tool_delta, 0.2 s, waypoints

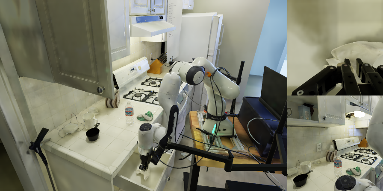R 12 921 791, 0 100 -1, -45 0 -89, 14. Camera 780, 0 43 90, 100 0 0

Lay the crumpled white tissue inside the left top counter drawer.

R501499498500500500540
